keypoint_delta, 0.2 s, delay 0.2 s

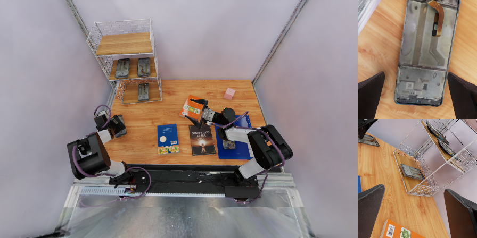R 50 622 433, -96 -17 24, 29 -64 72, 84. L -423 836 418, -27 73 63, 83 -16 53, 84. Camera 864, -1 86 51, 100 1 0

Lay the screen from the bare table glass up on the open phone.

R500500500499503497501498503 L506505505502497505492496503
